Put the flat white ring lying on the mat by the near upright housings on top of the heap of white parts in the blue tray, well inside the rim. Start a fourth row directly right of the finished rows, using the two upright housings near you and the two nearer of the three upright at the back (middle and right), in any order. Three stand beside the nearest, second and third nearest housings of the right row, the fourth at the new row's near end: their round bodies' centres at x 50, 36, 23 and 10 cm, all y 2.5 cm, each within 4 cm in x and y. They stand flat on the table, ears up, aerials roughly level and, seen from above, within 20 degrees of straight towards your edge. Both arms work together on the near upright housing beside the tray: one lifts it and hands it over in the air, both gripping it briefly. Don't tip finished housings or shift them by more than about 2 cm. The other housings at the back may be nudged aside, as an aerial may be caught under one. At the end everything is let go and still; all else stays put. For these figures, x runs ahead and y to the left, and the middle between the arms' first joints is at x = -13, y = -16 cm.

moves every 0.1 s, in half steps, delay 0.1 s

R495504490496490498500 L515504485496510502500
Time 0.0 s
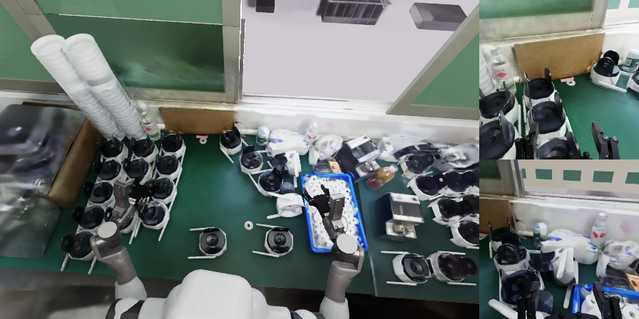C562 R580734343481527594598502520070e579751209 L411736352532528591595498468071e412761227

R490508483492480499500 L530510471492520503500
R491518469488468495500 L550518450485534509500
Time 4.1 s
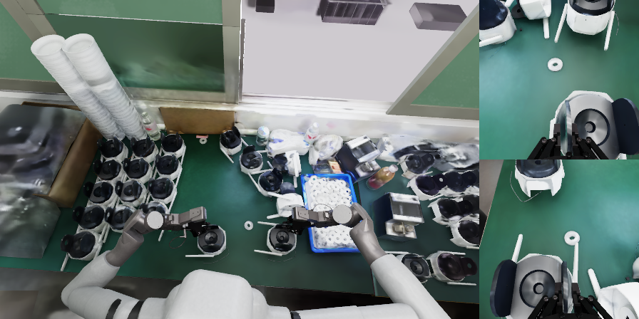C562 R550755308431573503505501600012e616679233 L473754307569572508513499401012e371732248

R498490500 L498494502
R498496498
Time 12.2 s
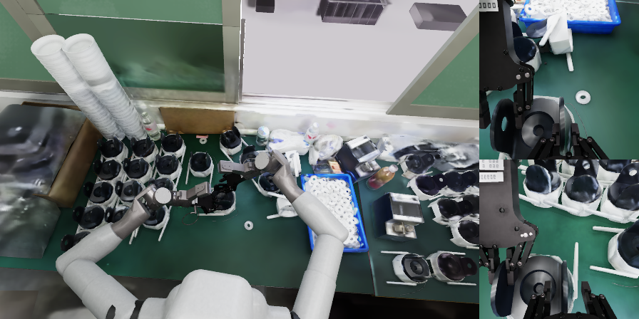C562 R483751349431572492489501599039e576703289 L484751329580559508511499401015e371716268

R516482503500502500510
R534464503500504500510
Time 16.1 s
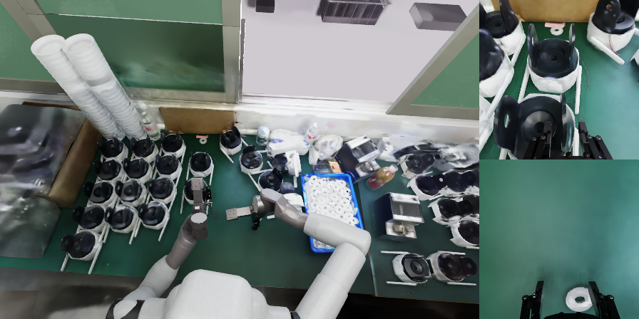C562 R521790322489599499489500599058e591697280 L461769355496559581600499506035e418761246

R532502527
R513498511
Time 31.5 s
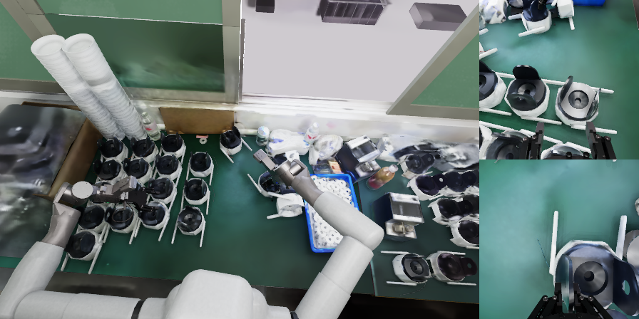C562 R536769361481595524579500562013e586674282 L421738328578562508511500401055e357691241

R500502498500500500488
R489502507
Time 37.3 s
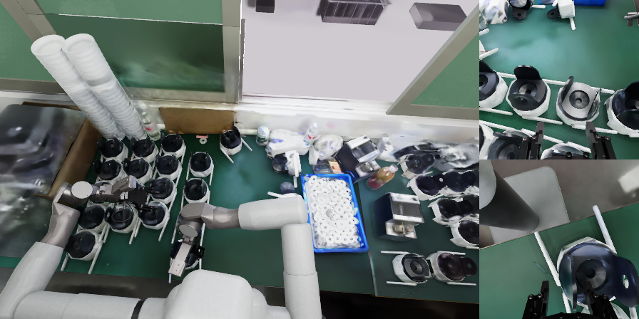C562 R457762281487594470409501540050e543672295 L421737328578562509511500401055e357691241

R560454567491548507506e610498493
R576470548493550507500
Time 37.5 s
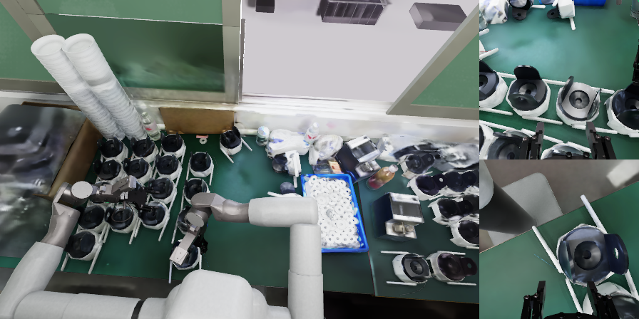C562 R462757289480593470417500556055e552671294 L421737328578562509511500401055e357691241

R595476512493550507500
R608478493495548506500
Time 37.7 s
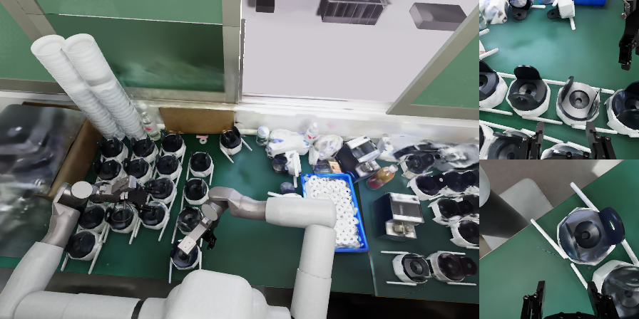C562 R471755291472592472429500570055e566671291 L421737328578562509511500401055e357691241

R604478491495544506500
R592478498493544509500
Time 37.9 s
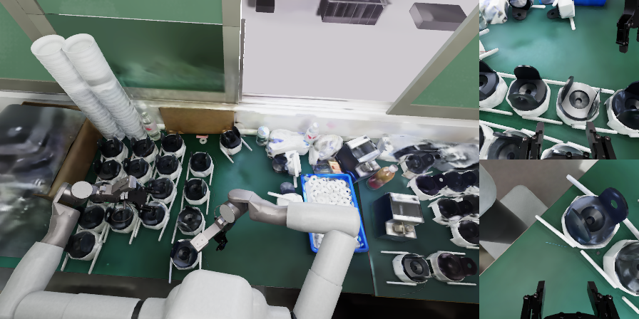C562 R479753290467591474438500578055e577671287 L421737328578562509511500401055e357691241

R563482505495532506500e589524442
R541488505496520504500e557522461
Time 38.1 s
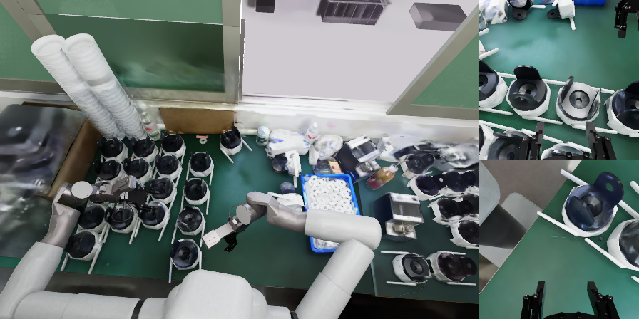C562 R488751290461589477450500586055e588673280 L421737328578562509511500401055e357691241

R516494501498508504500
R506498499
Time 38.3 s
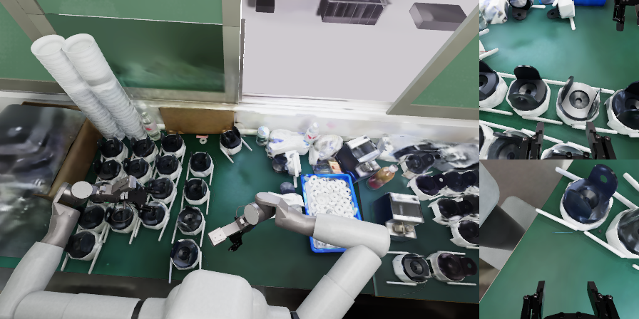C562 R491750290458588479455500589055e593675277 L421737328578562509511500401055e357691241

hold
hold
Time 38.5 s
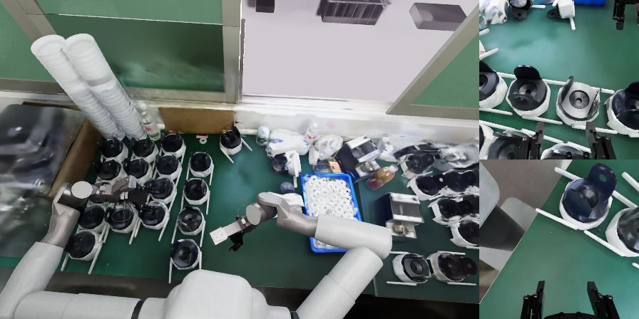C562 R491750290458588479455500589055e593675276 L421737328578562509511500401055e357691241

hold
hold
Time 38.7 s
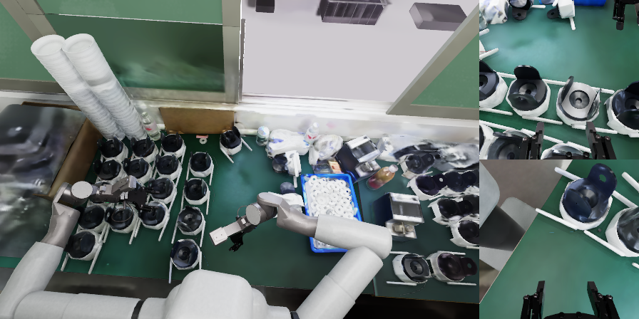C562 R491750290458588479455500589055e593675276 L421737328578562509511500401055e357691241

hold
hold
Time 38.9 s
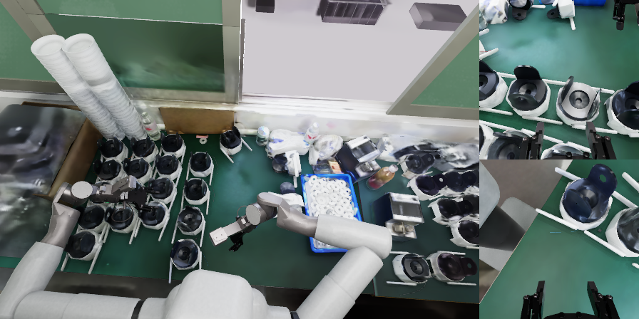C562 R491750290458588479455500589055e593675276 L421737328578562509511500401055e357691241

hold
hold
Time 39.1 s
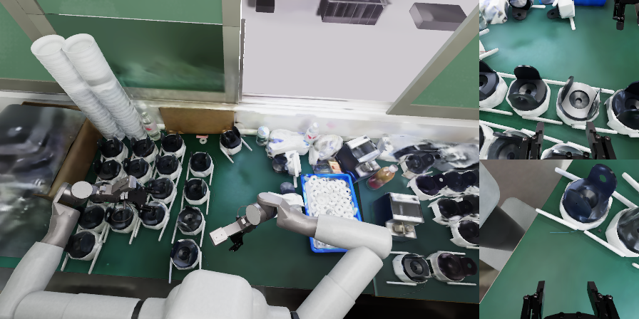C562 R491750290458588479455500589055e593675276 L421737328578562509511500401055e357691241

hold
hold
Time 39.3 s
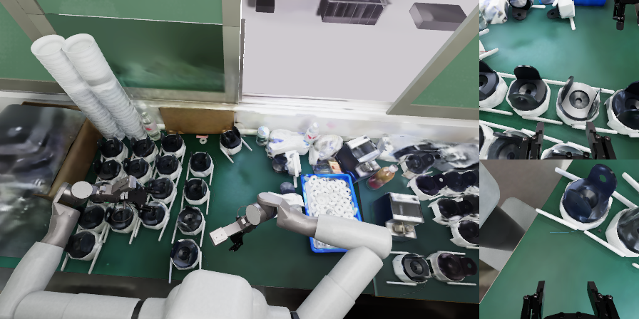C562 R491750290458588479455500589055e593675276 L421737328578562509511500401055e357691241

hold
hold
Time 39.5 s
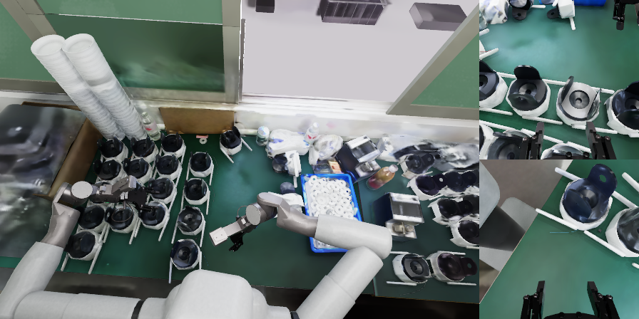C562 R491750290458588479455500589055e593675276 L421737328578562509511500401055e357691241

done
